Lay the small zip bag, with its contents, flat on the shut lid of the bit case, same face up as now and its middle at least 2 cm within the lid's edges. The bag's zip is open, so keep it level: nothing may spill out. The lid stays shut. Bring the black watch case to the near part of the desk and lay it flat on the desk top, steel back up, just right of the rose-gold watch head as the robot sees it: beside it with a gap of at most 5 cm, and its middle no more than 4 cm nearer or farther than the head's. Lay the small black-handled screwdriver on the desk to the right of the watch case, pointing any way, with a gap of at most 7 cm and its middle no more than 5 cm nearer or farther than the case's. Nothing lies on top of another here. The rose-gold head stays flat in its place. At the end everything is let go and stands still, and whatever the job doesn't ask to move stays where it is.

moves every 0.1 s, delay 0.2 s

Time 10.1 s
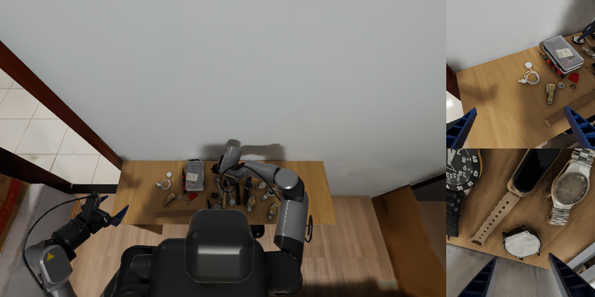C563 R493780359484594530413501451059e556689303 L388725298534559574592496461101e388715197

hold
R501504500500499500500
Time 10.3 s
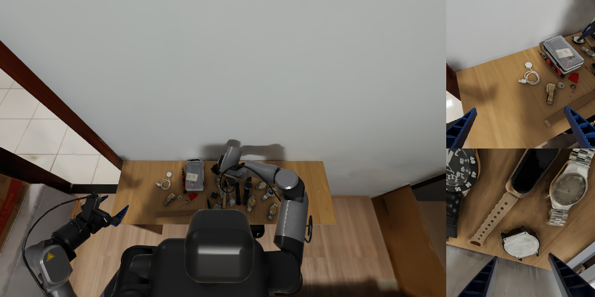C563 R493780359484594530413500451059e557689303 L388725298534559574592496461101e388715197

R501509500500497500500
R501513500
R500514499499498500500
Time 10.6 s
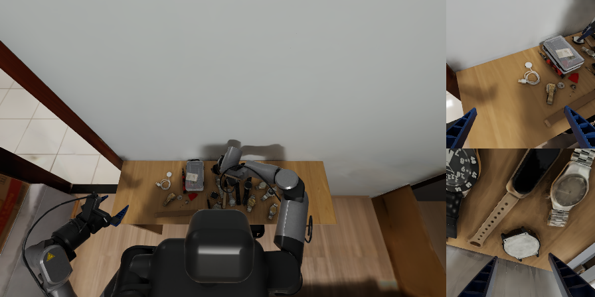C563 R493781359483594529414500450059e557690303 L388725298534559574592496461101e388715197

R499511498
R500508498
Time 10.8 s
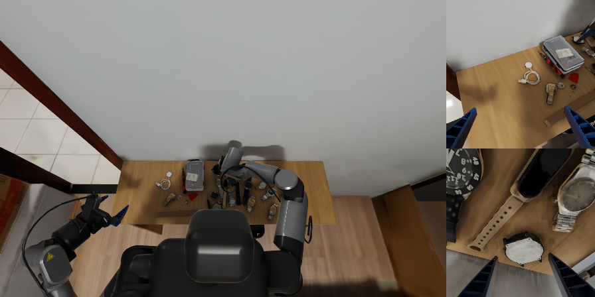C563 R493783359483594529414500448059e557691303 L388725298534559574592496461101e388715197

R499505499
R500502499
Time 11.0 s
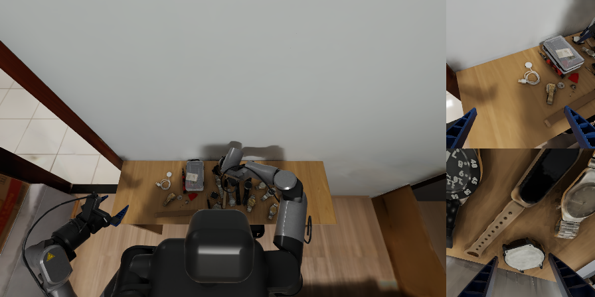C563 R493785359482594529415500447059e556692303 L388725298534559574592496461101e388715197

hold
hold
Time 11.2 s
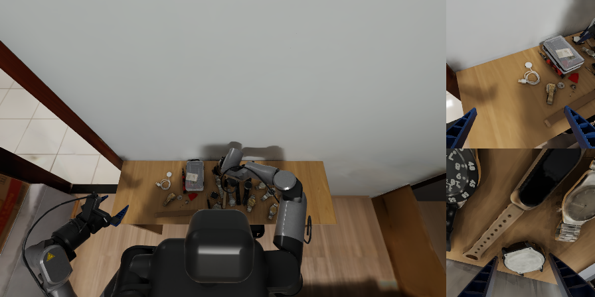C563 R493786359482594528415500448059e556693303 L388725298534559574592496461101e388715197

hold
hold
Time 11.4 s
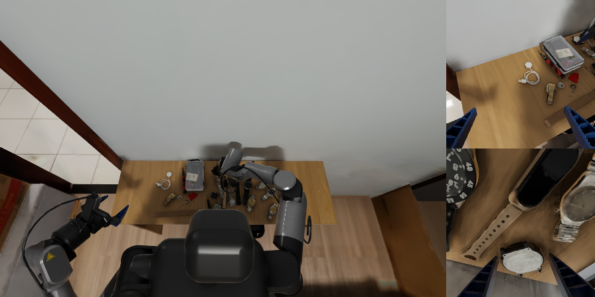C563 R493786359482594528415500447059e556693303 L388725298534559574592496461101e388715197

R500501500500500500460
R500500500500500500460
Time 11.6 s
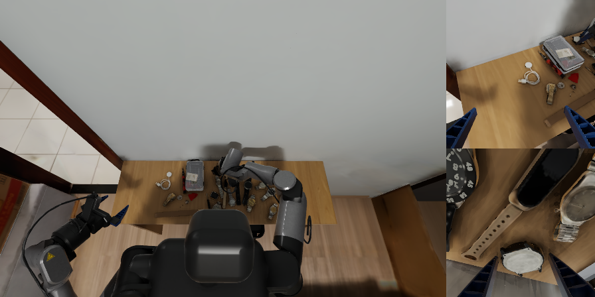C563 R493786359482594528415500447059e556693303 L388725298534559574592496461101e388715197

R500500500500500500460
R500500500500500500460
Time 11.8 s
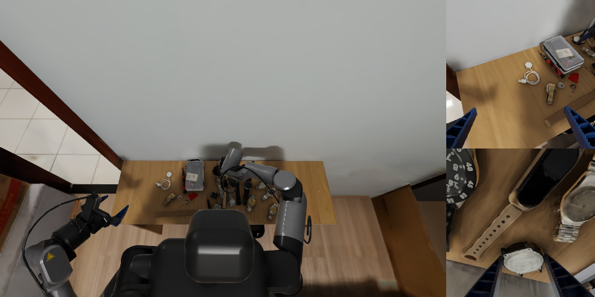C563 R493786359482594528415500447048e556693303 L388725298534559574592496461101e388715197

R500500500500500500460
hold
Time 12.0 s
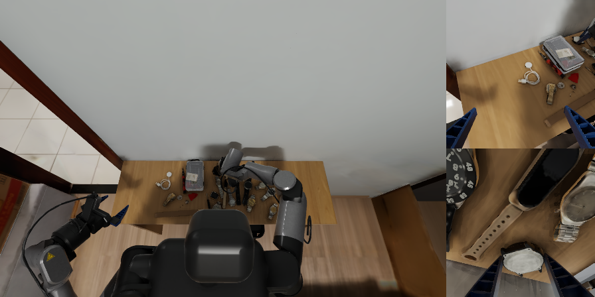C563 R493786359482594528415500447048e556693303 L388725298534559574592496461101e388715197

R500493500
R500485500
R503476493501497500490
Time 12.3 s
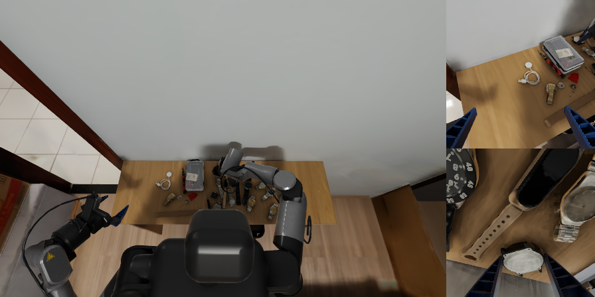C563 R493786359482594528415500447048e556692303 L388725298534559574592496461101e388715197

R507470485501493500490
R516479468501488500490
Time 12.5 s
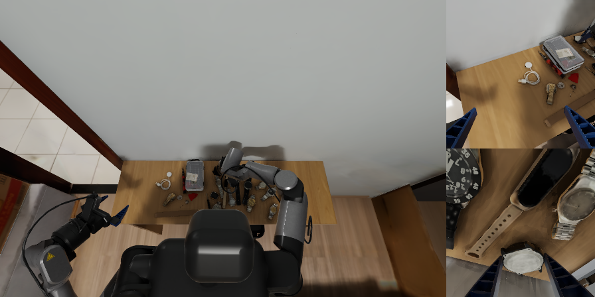C563 R494783357483594528415500447048e558691302 L388725298534559574592496461101e388715197

R521488455501485501490
R527497445499483500490
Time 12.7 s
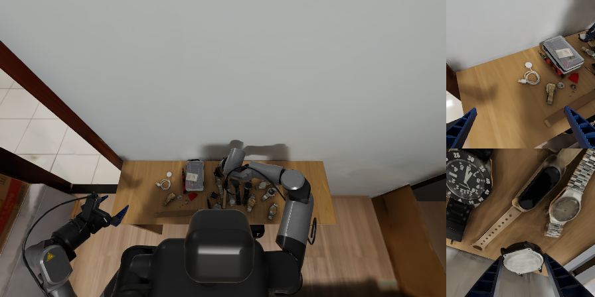C563 R496778353481594527419501441048e563687301 L388725298534559574592496461101e388715197

R529500442499483500490e547500476
R528500442500483500490e545502473
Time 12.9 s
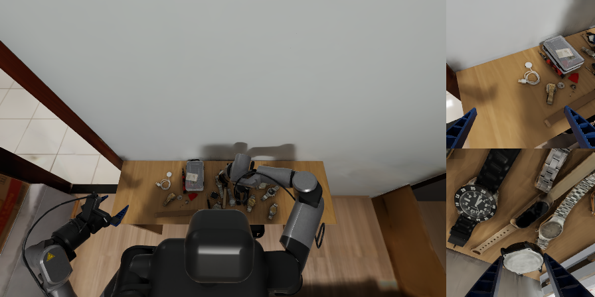C563 R500776343477594525427501432048e572684298 L388725298534559574592496461101e388715197

R527501440499483500490
R527500443499484500490
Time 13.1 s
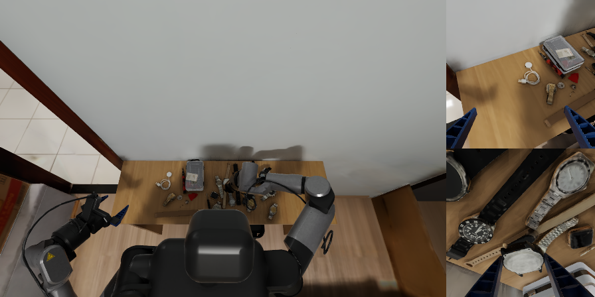C563 R505776331475594522436501423048e581683293 L388725298534559574592496461101e388715197

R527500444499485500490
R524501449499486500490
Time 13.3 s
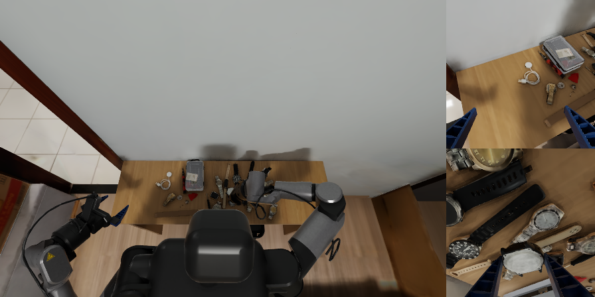C563 R510776319472594519447501416048e589682287 L388725298534559574592496461101e388715197

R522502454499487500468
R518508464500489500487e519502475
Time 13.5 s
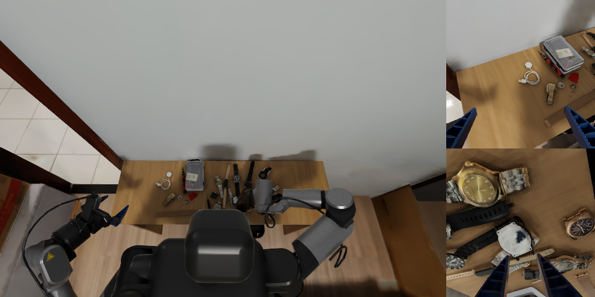C563 R515776307470594515456501410023e595680281 L388725298534559574592496461101e388715197

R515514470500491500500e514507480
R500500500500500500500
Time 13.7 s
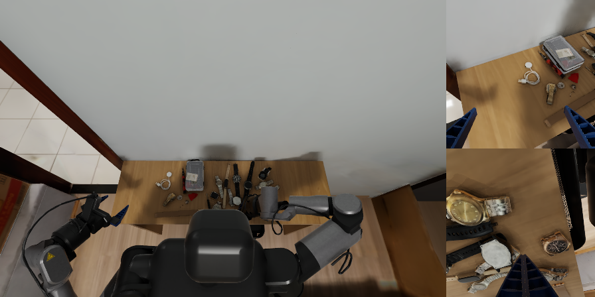C563 R519776299469594512466501406000e599679276 L388725298534559574592496461101e388715197

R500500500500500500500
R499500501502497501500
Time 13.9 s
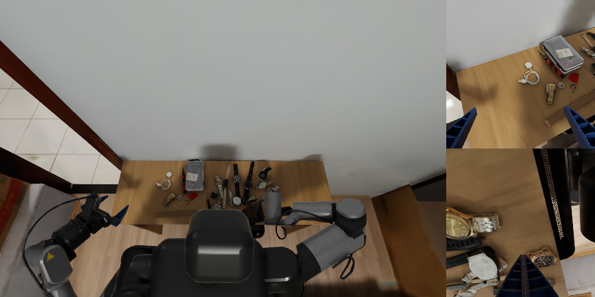C563 R521779294469594511469500405000e601681273 L388725298534559574592496461101e388715197

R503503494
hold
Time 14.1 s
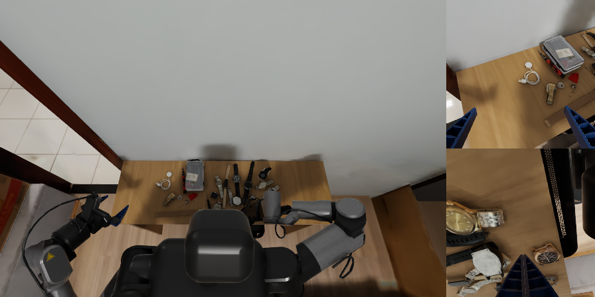C563 R520778295468594512470502405000e601681273 L388725298534559574592496461101e388715197

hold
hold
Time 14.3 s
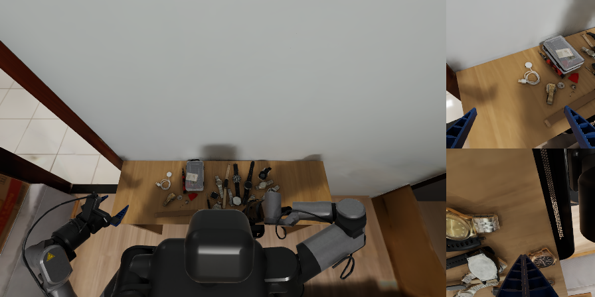C563 R521779294468594511471501404000e601681273 L388725298534559574592496461101e388715197

R499499506500497500540
R498499511500493500540
R496498522499488500540
R494497527498485500530
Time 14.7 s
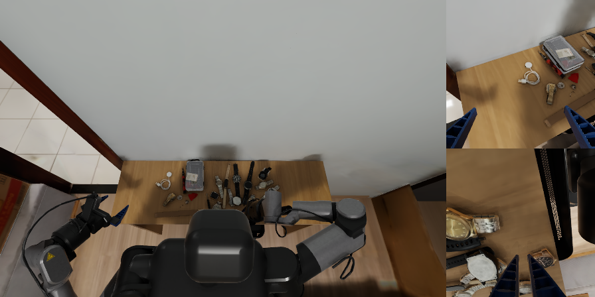C563 R521779295468594509474500403020e601680273 L388725298534559574592496461101e388715197

R493496533499484501516
R494497533499484501506
